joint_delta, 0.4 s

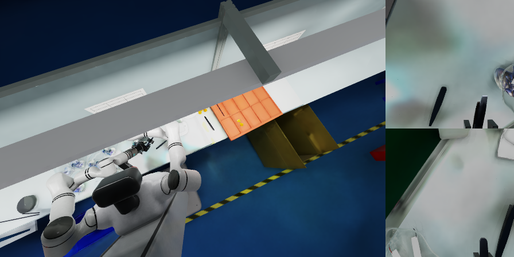R joints 66 107 -122 -75 -121 -96 299, 312 -61 83, 0 0 -100, -82 -57 0, 11. L joints -49 -99 143 110 145 65 -39, 292 -30 92, 30 -43 -85, 82 57 0, 29. Camera 49 -291 1020, 23 -10 -97, -39 -92 0

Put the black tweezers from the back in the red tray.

R444441500486508512425489 L526578473599463522498501
